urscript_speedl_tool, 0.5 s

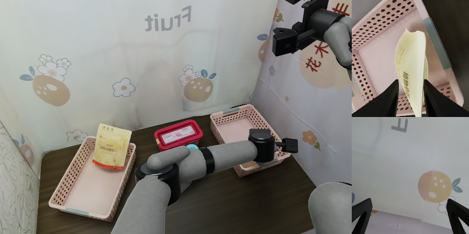R 245 243 547, -52 13 85, -26 -97 -1, 89. L 295 688 462, 30 87 38, -11 43 -90, 30. Camera 831, 0 75 67, 100 0 0

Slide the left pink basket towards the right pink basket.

speedl(in_tool([0.000, 0.000, 0.000, 0.00, 0.00, 0.00]), a=5) # right
rq_move(1) # right
speedl(in_tool([0.000, 0.001, -0.129, 0.00, 0.00, 0.01]), a=5) # left
rq_move(155) # left
